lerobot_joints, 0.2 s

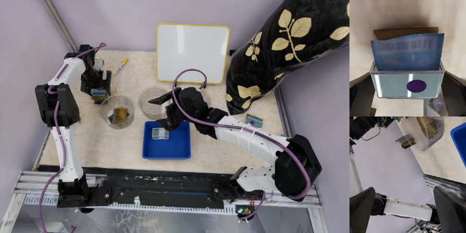R joints 42 75 49 -4 -6 100, 267 6 211, 55 66 -51, -52 -21 -83, 84. L joints 0 136 119 -59 0 1, 486 300 45, 23 -1 -97, -2 -100 0, 87. Camera -123 -47 864, 49 -2 -87, -5 -100 0
{"right_j1.pos": 42.1, "right_j2.pos": 74.7, "right_j3.pos": 48.7, "right_j4.pos": -4.5, "right_j5.pos": -6.4, "right_j6.pos": 100.1, "right_grip.pos": 96, "left_j1.pos": -0.4, "left_j2.pos": 136.3, "left_j3.pos": 119.1, "left_j4.pos": -59.2, "left_j5.pos": 0.3, "left_j6.pos": 0.5, "left_grip.pos": 99}

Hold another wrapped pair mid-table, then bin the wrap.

{"right_j1.pos": 42.1, "right_j2.pos": 74.7, "right_j3.pos": 48.7, "right_j4.pos": -4.5, "right_j5.pos": -6.4, "right_j6.pos": 100.1, "right_grip.pos": 96, "left_j1.pos": -0.4, "left_j2.pos": 136.1, "left_j3.pos": 119.2, "left_j4.pos": -59.2, "left_j5.pos": 0.2, "left_j6.pos": 0.5, "left_grip.pos": 95}
